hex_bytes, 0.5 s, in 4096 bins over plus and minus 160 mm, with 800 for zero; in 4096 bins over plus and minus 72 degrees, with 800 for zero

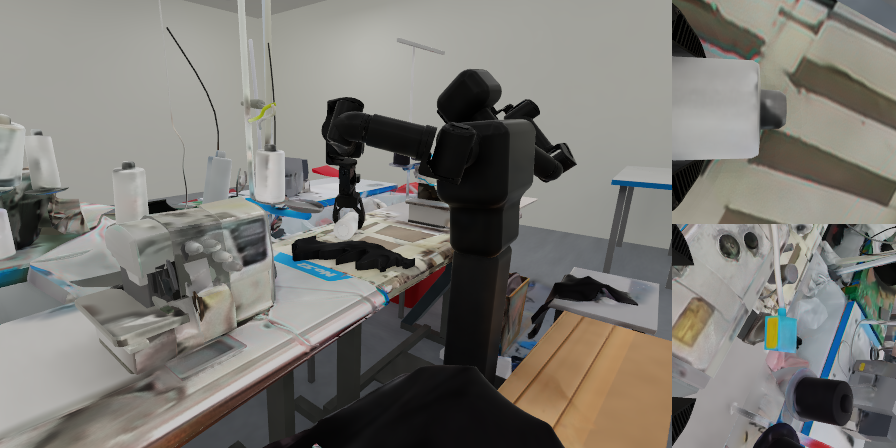R 581 115 1730, -79 60 11, 14 0 99, 94. L 53 401 1405, 5 98 18, 96 0 -27, 72. Camera 421, 0 26 96, 100 0 0

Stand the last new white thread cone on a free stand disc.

8008008008008008000008137FC72A8028057FBAB2
